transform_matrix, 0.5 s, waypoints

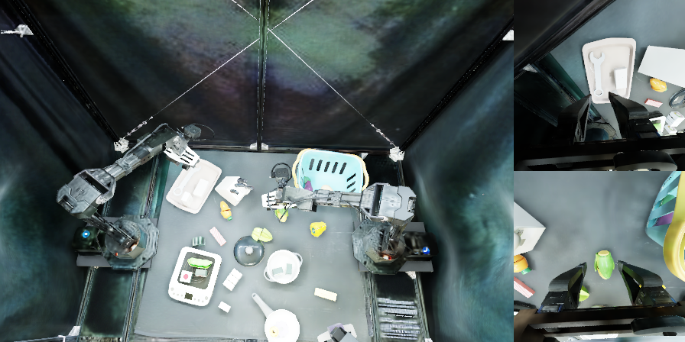R 146 -92 56, 20 4 -98, 10 -100 -2, 59. L 271 282 127, 0 0 -100, -48 -88 0, 32. Camera -242 4 1248, 41 0 -91, 1 -100 1
right matrix: 0.975 0.096 0.202 0.146 0.090 -0.995 0.042 -0.092 0.205 -0.023 -0.978 0.056; gripper: 0.059
left matrix: 0.876 -0.483 0.003 0.271 -0.483 -0.876 -0.002 0.282 0.003 0.000 -1.000 0.127; gripper: 0.032

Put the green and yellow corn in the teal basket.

right matrix: 0.974 0.101 0.201 0.150 0.098 -0.995 0.026 -0.096 0.203 -0.006 -0.979 0.021; gripper: 0.060
left matrix: 0.876 -0.482 0.003 0.271 -0.482 -0.876 -0.002 0.282 0.004 0.000 -1.000 0.127
